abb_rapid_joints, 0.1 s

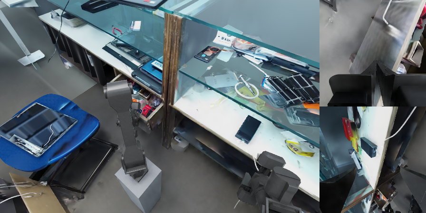R joints 22 43 22 -13 0 98, 256 -114 521, 77 32 -55, -56 -9 -83, 84. L joints 54 115 24 36 12 -73, 220 460 304, 50 33 -80, 67 44 60, 0. Camera -118 4 1126, 47 39 -79, 64 -77 0
T_ROB_R: MoveAbsJ [22.4,43.1,22.1,-12.7,-0.1,97.5], vmax, fine, tool0;
T_ROB_R: g_MoveTo 83.8;
T_ROB_L: MoveAbsJ [54.2,114.8,24.2,35.6,12.4,-72.9], vmax, fine, tool0;
T_ROB_L: g_MoveTo 0.0;

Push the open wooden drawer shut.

T_ROB_R: g_MoveTo 86.0;
T_ROB_L: MoveAbsJ [51.9,119.1,24.7,44.2,14.1,-74.0], vmax, fine, tool0;
